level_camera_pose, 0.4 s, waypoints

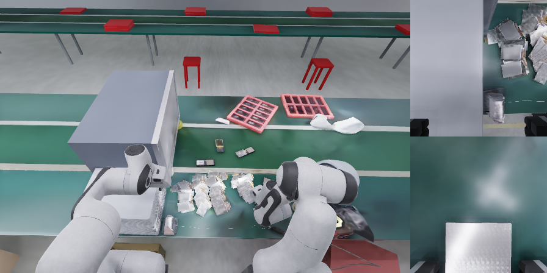R 337 1120 438, 1 100 -1, -48 1 88, 62. L -250 830 421, 1 100 -3, 100 -1 -2, 78. Camera 1131, 0 74 67, 100 -1 0
R584780359501600499452501588062 L437707355501600497600499498078

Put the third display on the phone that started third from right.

R584781360501600500453501588056
